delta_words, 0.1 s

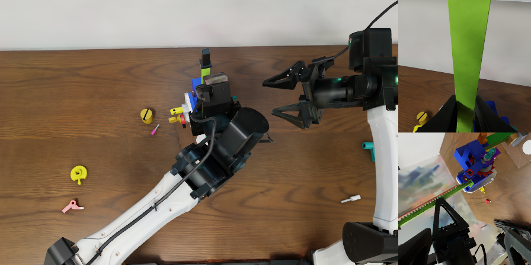R 155 559 305, -81 54 22, 39 78 -49, 69. L 17 575 331, -22 25 94, 97 -1 23, 16. Camera 932, 0 93 38, 100 0 0

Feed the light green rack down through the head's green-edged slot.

R right 0 open 1 L down 6 tipaway 0 close 16
